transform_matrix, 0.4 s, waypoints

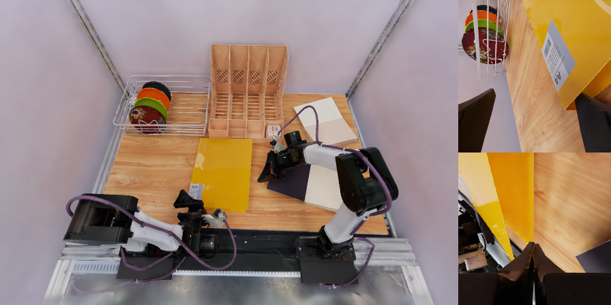R 252 -96 51, 1 74 -68, -4 -68 -74, 0. L 157 177 60, 96 -5 -28, -29 -23 -93, 83. Camera -108 14 855, 51 2 -86, 1 -100 -1
right matrix: 0.999 -0.045 0.011 0.252 -0.038 -0.676 0.736 -0.096 -0.025 -0.736 -0.677 0.051; gripper: 0.000
left matrix: 0.018 -0.286 0.958 0.157 -0.971 -0.233 -0.052 0.177 0.238 -0.929 -0.282 0.060; gripper: 0.083

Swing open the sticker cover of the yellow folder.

right matrix: 0.999 -0.045 0.012 0.252 -0.039 -0.677 0.735 -0.096 -0.025 -0.734 -0.678 0.051
left matrix: 0.137 -0.301 0.944 0.157 -0.869 -0.494 -0.031 0.193 0.475 -0.816 -0.330 0.051
